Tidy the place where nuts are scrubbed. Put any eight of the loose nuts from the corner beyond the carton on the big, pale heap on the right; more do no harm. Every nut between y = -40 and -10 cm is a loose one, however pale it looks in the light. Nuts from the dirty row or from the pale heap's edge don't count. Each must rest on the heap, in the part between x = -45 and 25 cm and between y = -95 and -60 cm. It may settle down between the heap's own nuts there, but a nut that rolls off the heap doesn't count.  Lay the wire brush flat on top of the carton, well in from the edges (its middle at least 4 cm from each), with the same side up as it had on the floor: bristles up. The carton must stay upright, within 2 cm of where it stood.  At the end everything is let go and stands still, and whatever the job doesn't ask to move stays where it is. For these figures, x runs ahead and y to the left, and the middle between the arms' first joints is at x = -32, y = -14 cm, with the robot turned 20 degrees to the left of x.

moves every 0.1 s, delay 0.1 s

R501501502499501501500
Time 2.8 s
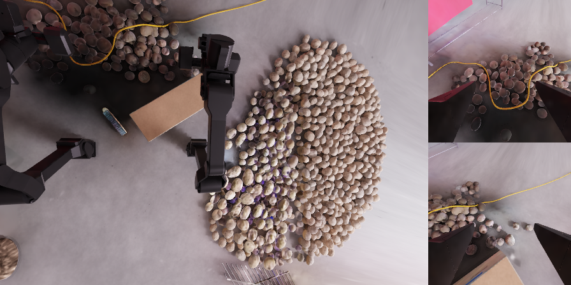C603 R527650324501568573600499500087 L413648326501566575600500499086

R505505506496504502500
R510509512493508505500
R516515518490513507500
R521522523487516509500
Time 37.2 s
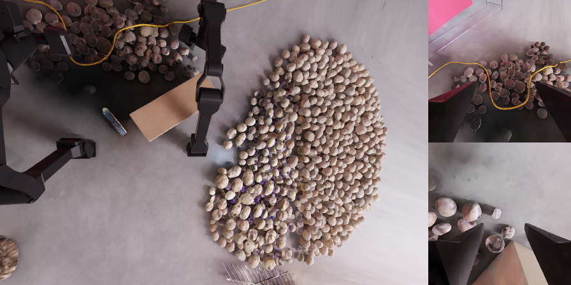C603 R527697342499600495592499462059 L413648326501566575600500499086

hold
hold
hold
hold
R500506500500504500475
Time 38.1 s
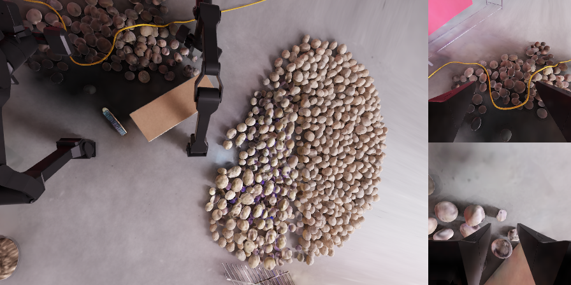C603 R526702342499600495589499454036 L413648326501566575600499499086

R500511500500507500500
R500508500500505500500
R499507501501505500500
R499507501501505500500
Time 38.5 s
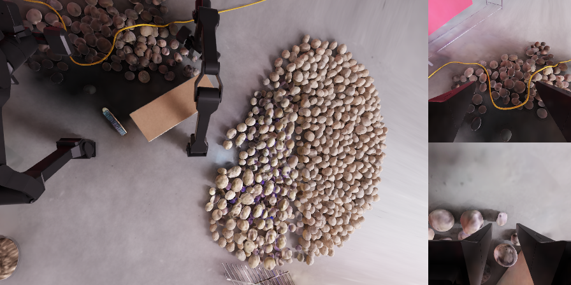C603 R526706342499600495584498446034 L413648326501566575600499499086

R500508500500506500500
R500506500500505500500
R500506500500504500500
R500506500500504500500
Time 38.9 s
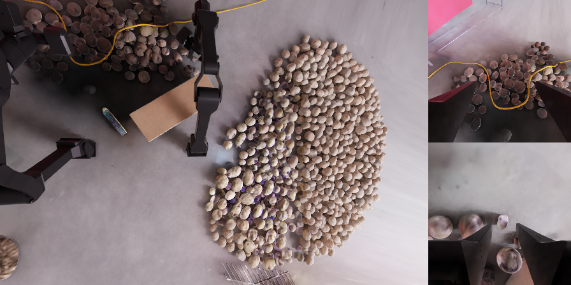C603 R525708342499600496580498440034 L413648326501566575600499499086

R500506500500503500500
R499505500500503500500
R499503500
R500503500500502500500
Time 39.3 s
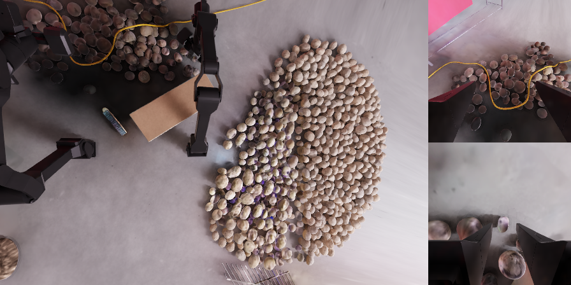C603 R525710342499600496577498437034 L413648326501566575600499499086

R500504500500503500500
R500505500500503500500
R500505500500503500500
R500505499500503500500
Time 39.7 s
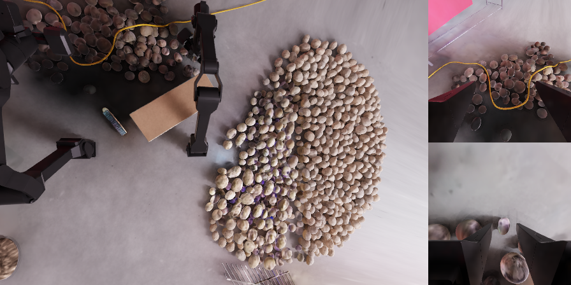C603 R525712342499600496575498434034 L413648326501566575600499499086

R500504500500503500500
R500504500500503500500
R500504501500503500500
R500503500
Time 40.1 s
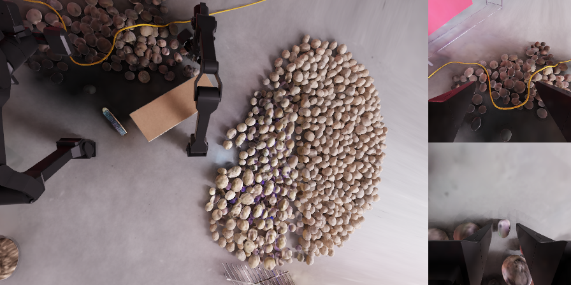C603 R525713342499600496572498431034 L413648326501566575600499499086

hold
hold
hold
R500500500500500500465
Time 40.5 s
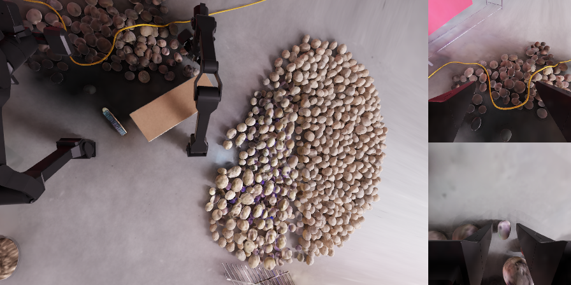C603 R525714342499600496572498430034 L413648326501566575600499499086

R500500500500500500465
R500500500500500500480
R500500500500500500488
R500500500500500500488
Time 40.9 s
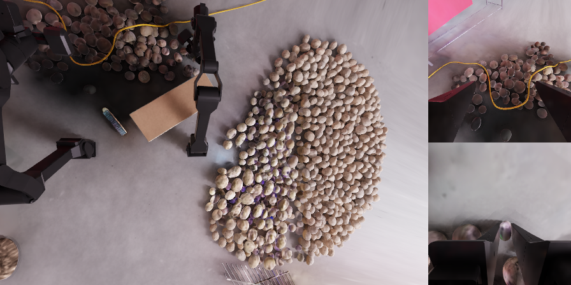C603 R525714342499600496572498430013 L413648326501566575600499499086

R500500500500500500488
R504490495500501500490
R508480490500502500490
R517470477500504500490
R524467468500506500490
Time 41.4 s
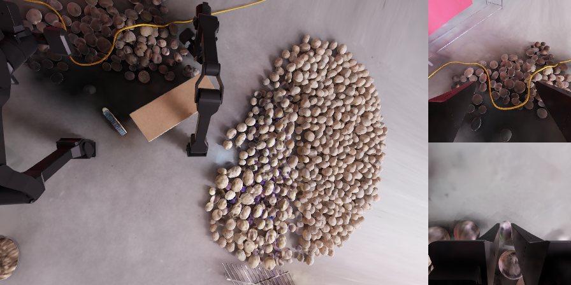C603 R527709340499600496570498429013 L413648326501566575600499499086

R527467462501507500490
R526468462502507500490
R526469461502508500490
R526469461503508500490
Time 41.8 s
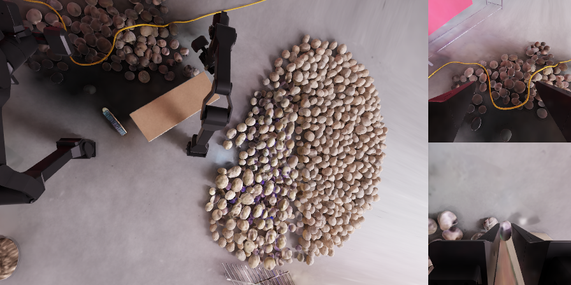C603 R538695325499600498562499422013 L413648326501566575600499499086

R525469460504509499490
R524469460504509499490
R524469460505511498490
R524469460506511498490
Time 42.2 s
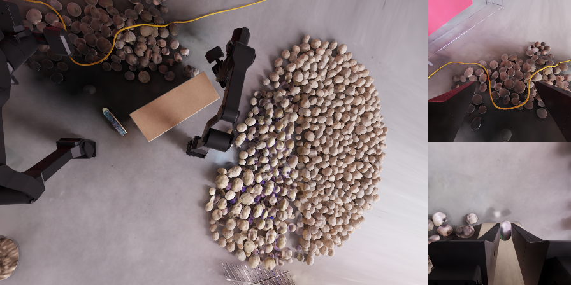C603 R548682310500600504552503415013 L413648326501566575600499499086

R525470459506513498490
R524469460505514497490
R521473464504513497490
R518477469504512497490
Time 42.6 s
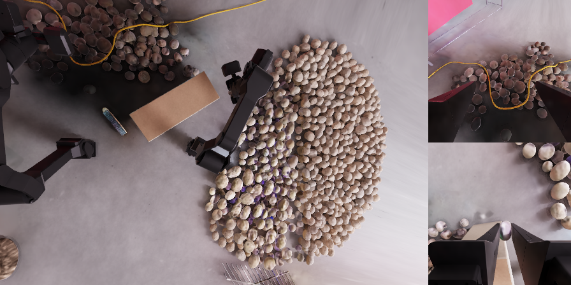C603 R558670294505599511536509407013 L413648326501566575600499499086

R510487483502507499490
R503496495
hold
hold
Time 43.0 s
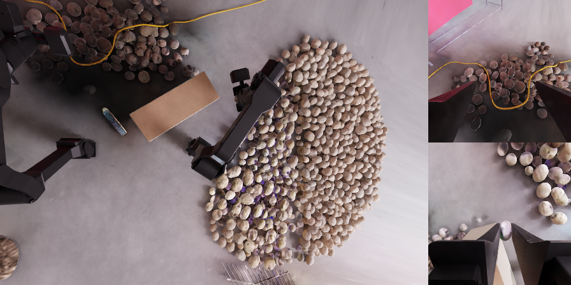C603 R561665288508599513528510405013 L413648326501566575600499499086

hold
R502502499
R509505496500504500490
R519511492499509501490
R528516487498514502490
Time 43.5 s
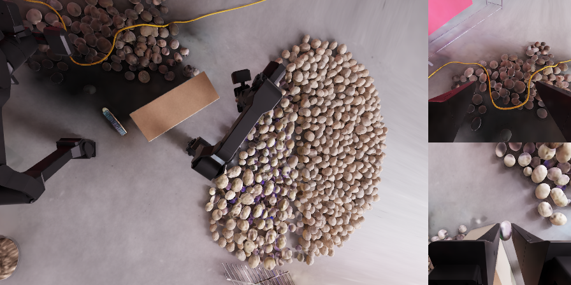C603 R564667287508599512525510404013 L413648326501566575600499499086

R536521480498517502490
R540525473498520502490
R542529464497523503490
R541531457497524504490
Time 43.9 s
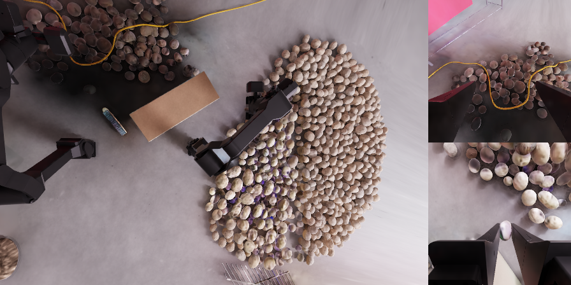C603 R578675279508599508500508400013 L413648326501566575600499499086

R538533450498525504490
R533534444498526504490
R526534441498526504490
R519532440499525504490
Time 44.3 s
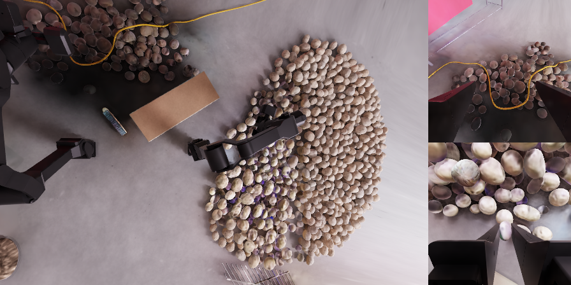C603 R592689258503600502465503406013 L413648326501566575600499499086

R511531442500523504490
R505528446500521504490
R500525453499519503490
R497520462500515502490
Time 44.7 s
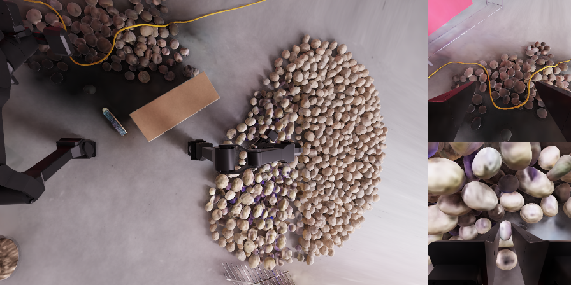C603 R596701236498600501437500422013 L413648326501566575600499499086

R496515472500511502490
R497509483500507501490
R498504494
hold
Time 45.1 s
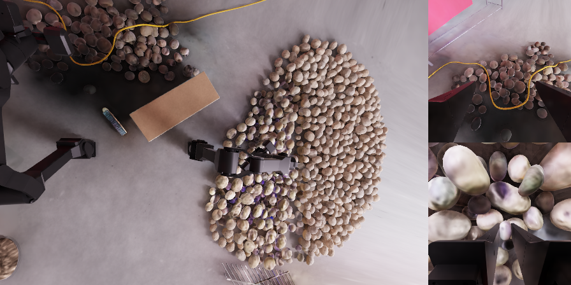C603 R595706227497600501427499431013 L413648326501566575600499499086

hold
hold
hold
R500500500500500500540
R500500500500500500540
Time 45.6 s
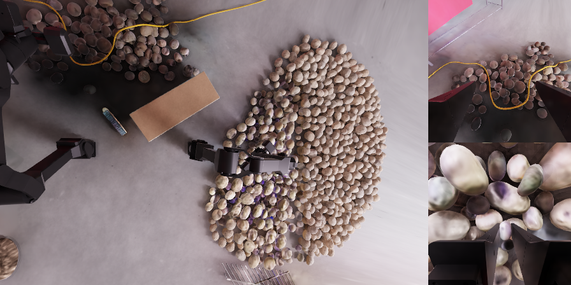C603 R595706226497600501427499431015 L413648326501566575600499499086

R500500500500500500540
R500500500500500500527
R501500501501500500509
R500500500500500501505
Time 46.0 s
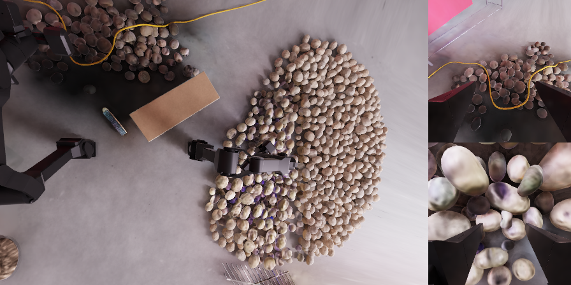C603 R595706227497600502427499431064 L413648326501566575600499499086

hold
hold
hold
R501488504500498500500
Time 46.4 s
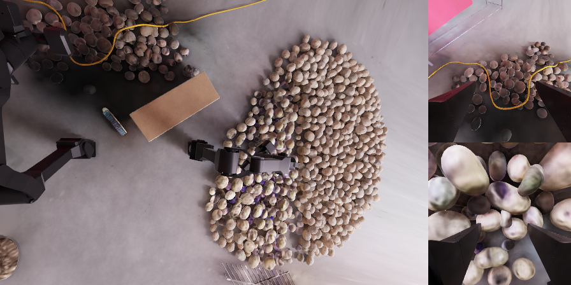C603 R595706227496600502427498431067 L413648326501566575600499499086

R503476508500496500500
R505464521500491499500
R506460533500487499500
R503460542500484498500
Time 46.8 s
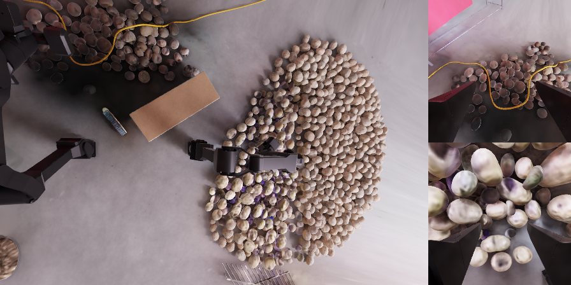C603 R596696232496600501433499426067 L413648326501566575600499499086

R499462544500483496500
R492465545501482495500
R489465545501481494500
R484466543502481493500
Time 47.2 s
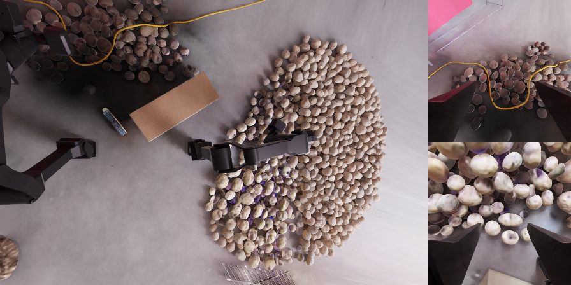C603 R596681249502600501453502412067 L413648326501566575600499499086

R480467540503482492500
R477469538504482492500
R475469536504482492500
R476473530503485494500
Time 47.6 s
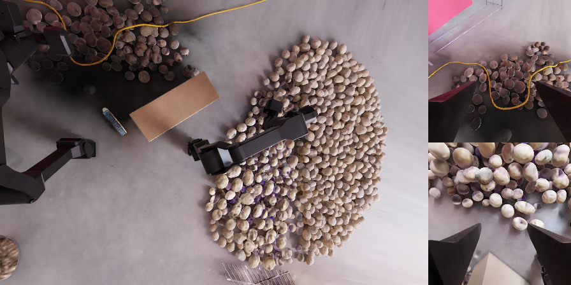C603 R588668265512599507477510403067 L413648326501566575600499499086

R478477525503487495500
R488488513502493497500
R496495504501497499500
hold
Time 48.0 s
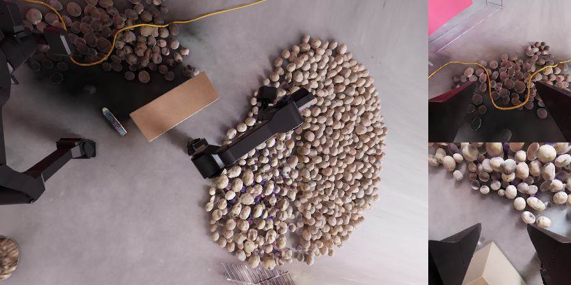C603 R581661274516598513493514401067 L413648326501566575600499499086

hold
hold
hold
R500500507500497500500
R501502524498489500500
